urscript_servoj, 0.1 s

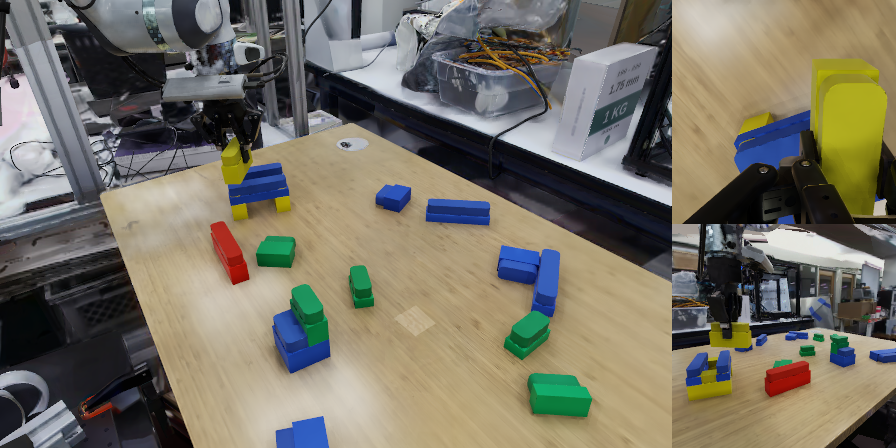R joints 35 20 5 -113 -5 135 -8, 480 393 154, 3 0 -100, -77 64 -3, 32. Camera 222 -383 512, 44 71 -56, 83 -55 -5
servoj([0.6059, 0.3432, 0.0902, -1.9681, -0.0844, 2.3588, -0.1443])
rq_move(163)

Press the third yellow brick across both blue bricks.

servoj([0.5580, 0.4929, 0.1149, -1.7269, -0.0687, 2.2349, -0.3686])
rq_move(255)
